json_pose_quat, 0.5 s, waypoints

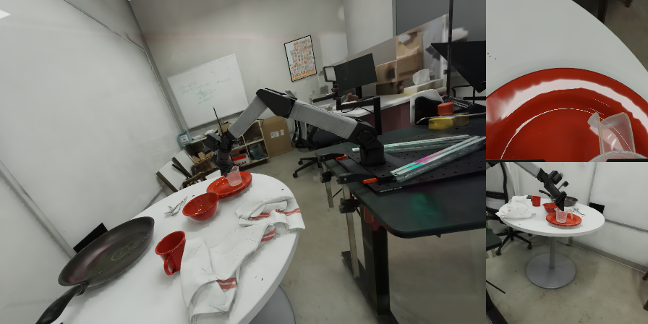R 573 -221 84, 51 -54 -67, -64 -76 12, 6. Camera 280 567 391, 22 -93 -30, -94 -12 -30
{"arm": {"position": [0.573, -0.221, 0.084], "rotation": [0.191, 0.865, -0.293, 0.360], "gripper": 0.006}}

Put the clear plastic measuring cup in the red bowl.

{"arm": {"position": [0.592, -0.189, 0.148], "rotation": [0.152, 0.876, -0.217, 0.402], "gripper": 0.000}}
